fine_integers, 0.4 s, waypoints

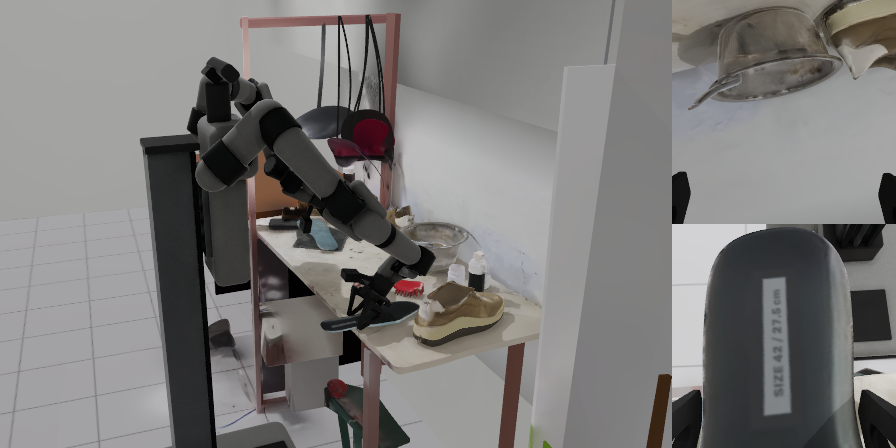R 263 -215 14, -60 4 -80, 6 100 0, 72. L 350 56 208, 84 11 -52, 1 97 22, 89. Camera -363 -1632 837, 35 87 -34, 93 -37 0
26305,-21542,1351,-745,-24917,-261,7217,34990,5599,20785,1444,21272,2324,8874

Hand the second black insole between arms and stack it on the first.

26409,-21400,1360,-813,-24924,-291,6455,34984,5585,20786,1446,21278,2318,8956
